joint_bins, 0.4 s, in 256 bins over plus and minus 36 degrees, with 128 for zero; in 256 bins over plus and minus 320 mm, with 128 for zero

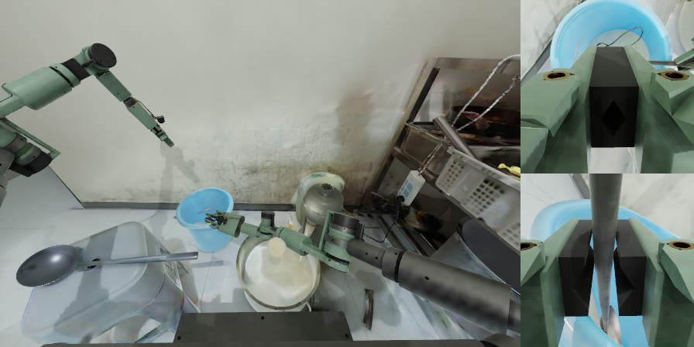R joints 159 -115 -140 -2 -15 -25 31, 678 265 381, 46 86 -21, 83 -34 44, 10. L joints -13 48 -15 -49 -103 89 28, 795 401 745, 24 -31 -92, -81 -59 -2, 0. Torso joints 164. Base. Camera 102 -3 1064, 81 1 -58, -1 -100 -2

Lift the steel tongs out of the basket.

129 127 126 128 129 129 129 0 125 129 128 132 128 131 129 0 125 128 128 128
